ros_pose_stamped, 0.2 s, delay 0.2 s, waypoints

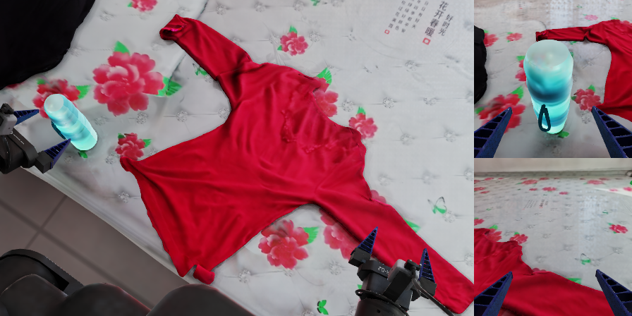R 445 -217 167, 95 14 -27, 14 -99 -1, 103. L 252 543 169, 87 -13 -48, -15 -99 -1, 102. Camera 143 -14 1185, 25 16 -95, 54 -84 0
right_pose: {position: {x: 0.4449, y: -0.2170, z: 0.1672}, orientation: {x: -0.796, y: -0.054, z: -0.602, w: 0.048}}
right_gripper: {position: 0.1034}
left_pose: {position: {x: 0.2525, y: 0.5433, z: 0.1688}, orientation: {x: 0.857, y: -0.067, z: 0.509, w: 0.035}}
left_gripper: {position: 0.1021}

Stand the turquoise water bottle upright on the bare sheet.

left_pose: {position: {x: 0.2230, y: 0.5487, z: 0.1750}, orientation: {x: 0.859, y: -0.066, z: 0.506, w: 0.034}}
left_gripper: {position: 0.1034}
